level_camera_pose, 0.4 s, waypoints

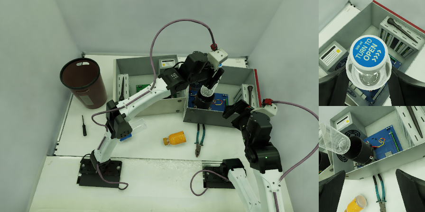R 326 708 360, 16 38 91, 84 43 -33, 88. L 238 654 515, 79 35 50, 54 -1 -84, 57. Camera 990, 0 88 48, 100 0 0
R582677340516538591584543467088 L559663379579535550554499416057

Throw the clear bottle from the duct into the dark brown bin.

L541653385571535561565499424044
